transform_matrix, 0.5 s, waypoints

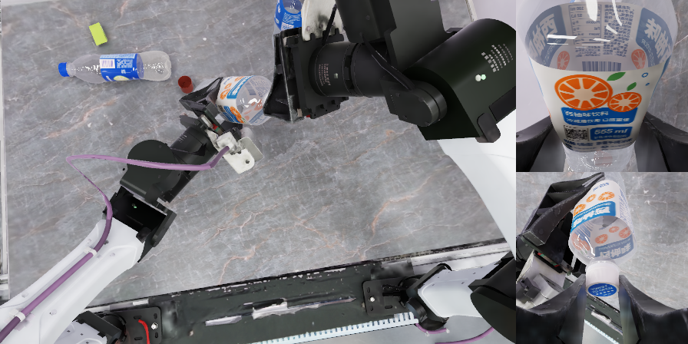R 330 -46 296, 37 55 -74, 35 -83 -44, 29. L 382 21 198, 69 -72 -8, -58 -48 -66, 53. Camera 157 11 741, 17 -4 -98, -11 -99 2
right matrix: 0.859 0.348 0.375 0.330 0.093 -0.827 0.555 -0.046 0.503 -0.442 -0.743 0.296; gripper: 0.029
left matrix: -0.436 -0.579 0.689 0.382 -0.497 -0.483 -0.721 0.021 0.750 -0.657 -0.077 0.198; gripper: 0.053

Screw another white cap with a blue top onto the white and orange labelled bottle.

right matrix: 0.864 0.343 0.370 0.328 0.095 -0.831 0.548 -0.049 0.495 -0.439 -0.750 0.306; gripper: 0.054
left matrix: -0.401 -0.568 0.719 0.387 -0.520 -0.505 -0.689 0.029 0.755 -0.650 -0.093 0.191; gripper: 0.012
